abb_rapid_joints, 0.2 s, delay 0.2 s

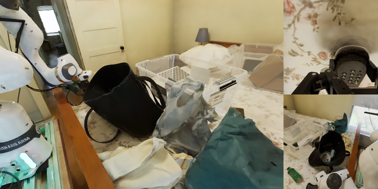R joints -92 -40 151 -134 14 174 35, 355 396 28, 32 -5 -95, -26 95 -14, 54. Camera 193 -550 544, 45 75 -49, 84 -53 -5
MoveAbsJ [-91.5,-39.8,150.6,-134.3,14.0,174.5,35.4], vmax, fine, tool0;
g_MoveTo 53.9;

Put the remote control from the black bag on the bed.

MoveAbsJ [-92.4,-41.8,150.9,-133.5,13.6,177.3,34.0], vmax, fine, tool0;
g_MoveTo 79.3;
